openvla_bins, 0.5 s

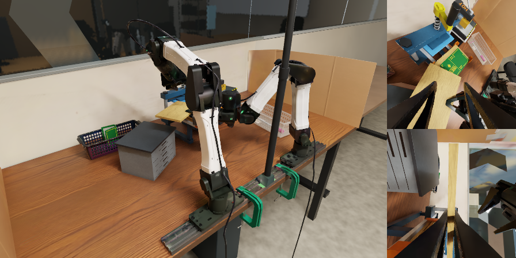R -21 -69 1023, -95 -10 29, -5 -88 -47, 9. L -48 -180 1027, 35 33 88, 92 -27 -26, 50. Camera 646, -1 -88 -47

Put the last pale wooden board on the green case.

157 108 154 129 148 138 0 128 128 128 128 128 128 139
